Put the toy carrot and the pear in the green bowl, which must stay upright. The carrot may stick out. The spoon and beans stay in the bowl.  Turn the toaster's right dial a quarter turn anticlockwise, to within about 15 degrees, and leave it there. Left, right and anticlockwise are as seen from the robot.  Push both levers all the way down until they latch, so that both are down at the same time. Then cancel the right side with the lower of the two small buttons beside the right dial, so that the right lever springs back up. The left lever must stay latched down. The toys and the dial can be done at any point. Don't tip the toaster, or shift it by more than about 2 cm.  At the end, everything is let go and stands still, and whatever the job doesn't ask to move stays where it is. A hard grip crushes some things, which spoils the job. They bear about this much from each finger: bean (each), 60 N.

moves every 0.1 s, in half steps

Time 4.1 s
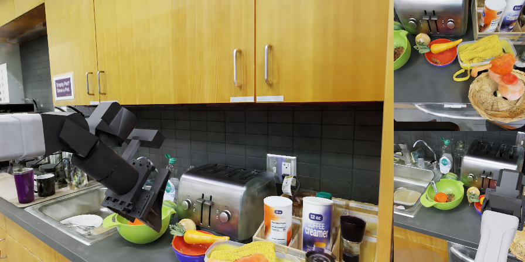C507 R474562379544568558580500439073

R502508523506512505500
R504516548511526512500
R505528565514536520500
R506544570513542524500
R508544567515548526495
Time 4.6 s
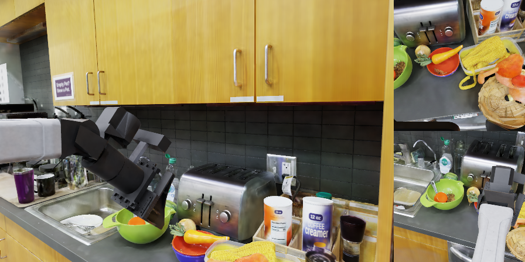C507 R474565390548566557570510429072

R507536569516550524495
R509532570517550523500
R510532572519550521500
R511534570517550523500
R511536570517550523500
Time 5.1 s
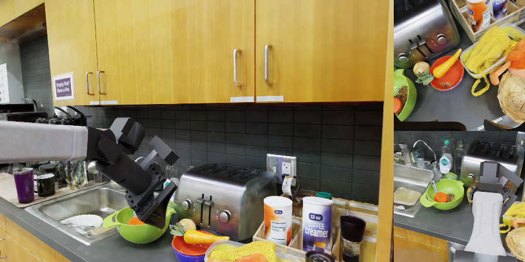C507 R476570404554567550546527415068

R510536572520550522496
R509536573520550522500
R509538573520550522500
R509538573519550521500
R506542570517550523500
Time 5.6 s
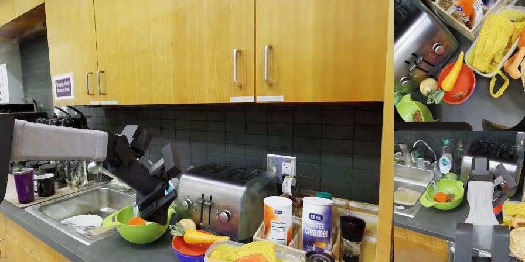C507 R477574418559568544519542411063

R506544570517550523500
R506544570517550523496
R506544570517550523500
R514552570517546520500
R521558565515540516500
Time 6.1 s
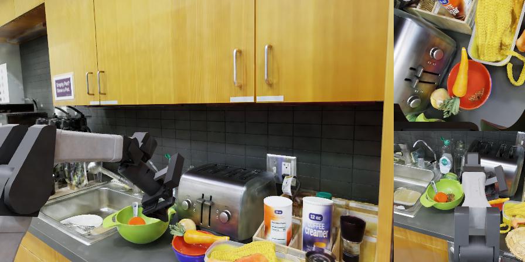C507 R479579434561571536486554417058

R520560548510532513500
R521562531502520510500
R523556519499512504500
R522552514497508503500
R522548511496506502500
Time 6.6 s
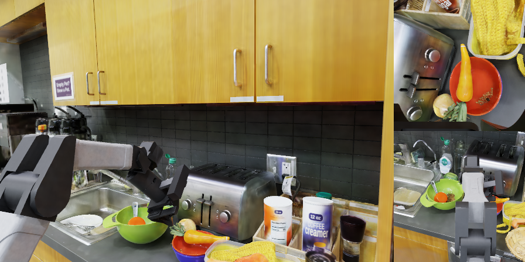C507 R482586440561572533476557421058

R522546508496504502500
R523544507496504502500
R521546503493504502500
R520546504493504502500
R519546503493502502500
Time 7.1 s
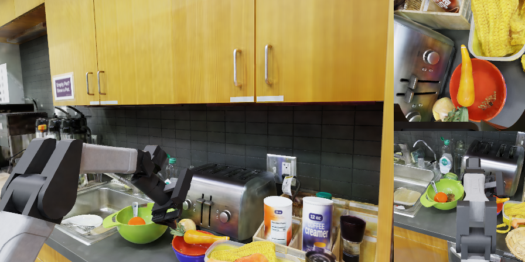C507 R484589442562572533475557422058

R517544501493502502500
R514540499493502502500
R511536499495502503500
R508534499495502503500
R508534499495500503500
R508534499495500503500
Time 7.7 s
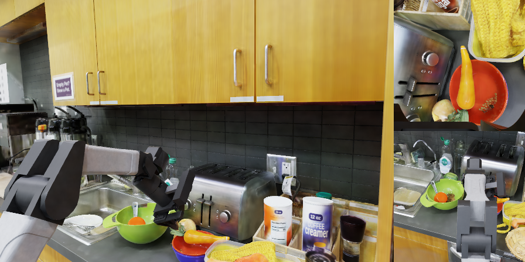C507 R486590443562572532474557422058

R507534498495500503500
R504532498493500502500
R501522498
R497508500
hold
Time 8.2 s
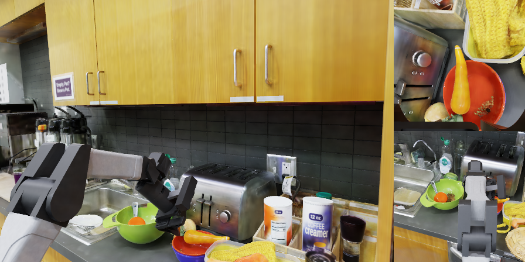C507 R487594442561573530473555421058

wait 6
R510512506
R522528511502500501500
R531542516
R535556511498500506500
R525546505496500505500
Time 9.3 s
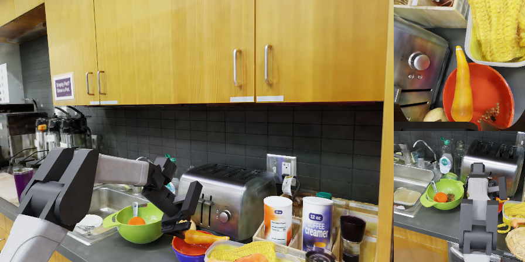C507 R491599445561573531473555421058

R520536507
R519522511
R518520513
R516520506
R516522503
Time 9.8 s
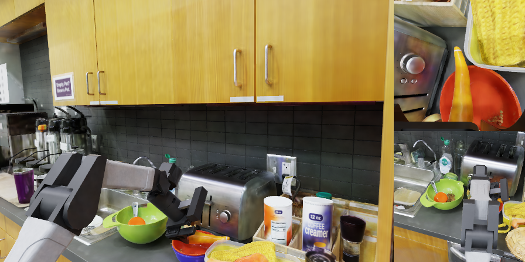C507 R493603446560573531474555421058

R516522503
R517522504
R517524504
R519524506
R515520504
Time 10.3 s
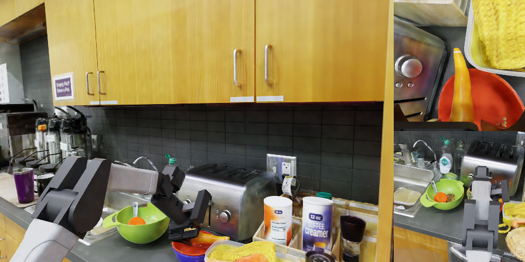C507 R495606447560574531474555421058

R510516501
R508512499
R507510498
R507510498
R507510498
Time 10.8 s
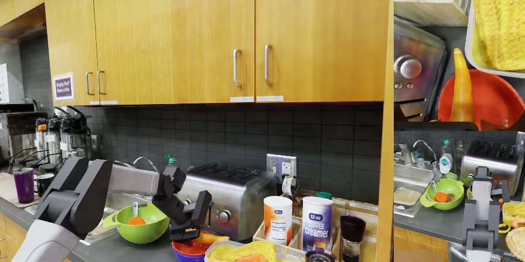C507 R496606448560574531474555421058

R505510497
R504508498
hold
hold
hold
hold
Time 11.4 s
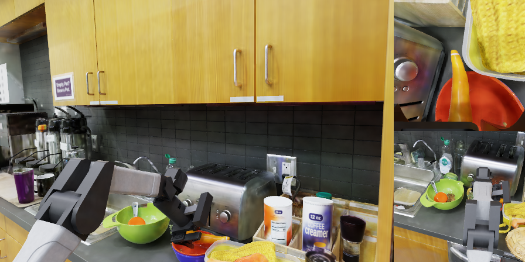C507 R496607447560574531473555421058

R499500502500500500460
R499500502500500500460
R499500502500500500460
R500500500500500500469
R499500502500500500469
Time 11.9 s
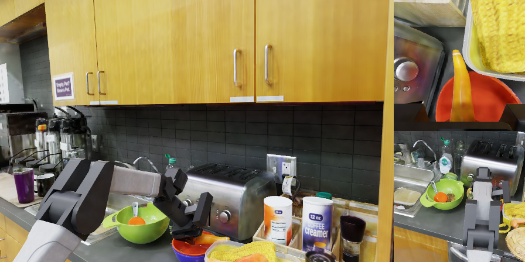C507 R496607447560574531473555421031

R499500502500500500469
R502468507507500498490
R504434511512500495490
R501396508512500495490
R497362500511500496490
R483334496513498498490
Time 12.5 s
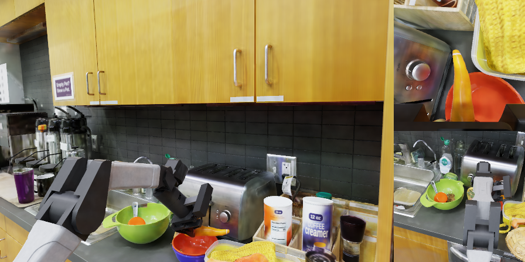C507 R496601448560574530473554420031

R470318495517498496490
R474352496517498496490
R457380513521494500490
R430410527522490505490
R405428535519484511490
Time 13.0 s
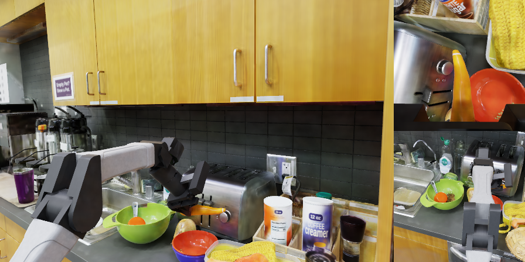C507 R494584448559573534474557422031

R396442543520482514490
R397446547523484517490
R404456545523486517490
R429460534518490513490
R429468534518490513490
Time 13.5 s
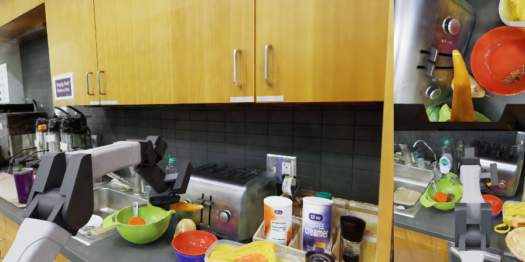C507 R476583458546576546476561424031

R424476537517488514490
R411484543514486517490
R422492531508488515490
R419494534510488516490
R418498535510488516490
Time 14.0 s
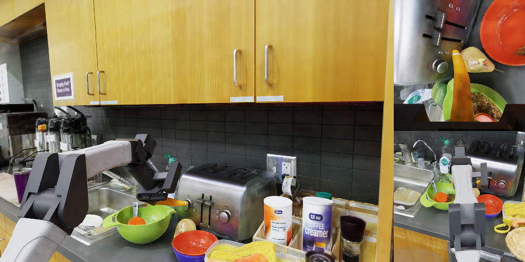C507 R463582464537575555477564427031

R417500539511486518490
R426496534511488515490
R437506525505492512490
R452514517502496510490
R460520513501498508490
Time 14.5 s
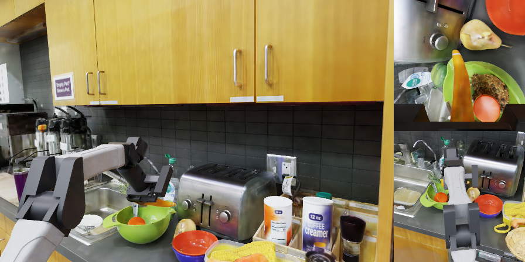C507 R453583470528575560477566428031

R464522511499498507490
R465524507496498507490
R466524506496498507490
R469518505498498506490
R471510504
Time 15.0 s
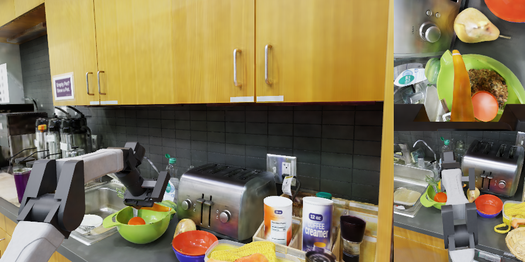C507 R449587471526577559476564427031

R471508504499498504490
R472512505
R476512503
R479508503
R483502501
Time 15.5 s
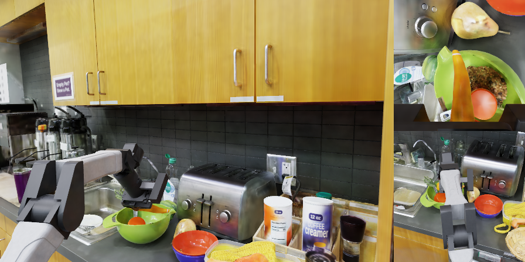C507 R448589471525577559476564426031

R483500501
R483500501
R483500501
R484500500
R490500499
R496500499
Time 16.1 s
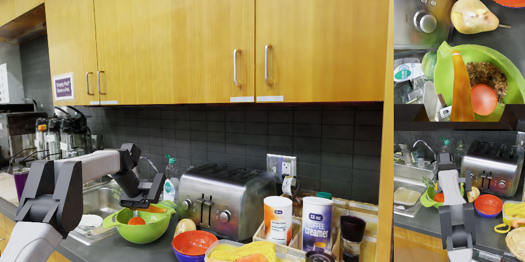C507 R445589472524577559476564427031

hold
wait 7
R498518499497500500490
R496532502496500502490
R495542503493500502490
R496534505
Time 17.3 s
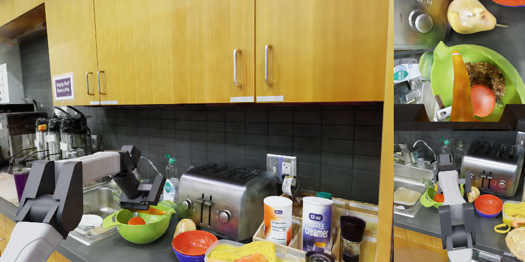C507 R445590472524578558476563426031

R495538506
R494532508
R492528506497500500490
R490532505
R492540504494500500490
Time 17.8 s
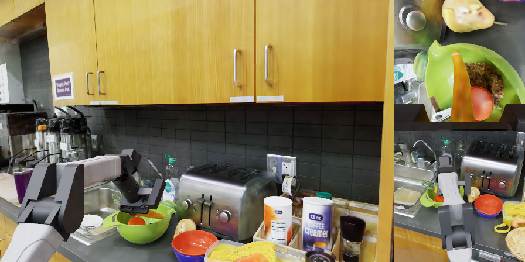C507 R445594473523579557475562425031

R492542504493500502490
R495538503494500500490
R495530503
R495520503
R495514503
